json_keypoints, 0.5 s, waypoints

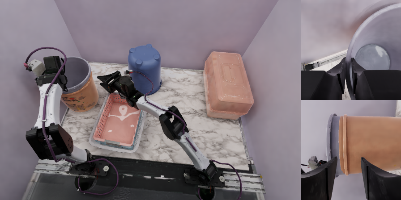R 430 293 223, 58 81 -3, -1 -2 -100, 48. L 318 519 268, 28 78 -56, 94 -34 -1, 12. Camera -137 -14 939, 54 3 -84, 8 -100 2
{"right": {"points": [360.4, 195.7, 226.3, 430.6, 294.1, 257.3, 429.7, 292.5, 189.0]}, "left": {"points": [284.6, 425.2, 334.7, 333.0, 513.6, 267.6, 302.6, 524.6, 268.0]}}

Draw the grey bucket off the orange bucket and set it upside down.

{"right": {"points": [372.8, 170.8, 230.9, 442.0, 270.2, 261.1, 440.7, 268.3, 192.8]}, "left": {"points": [295.1, 411.9, 332.9, 337.5, 502.8, 266.3, 318.7, 509.6, 266.6]}}
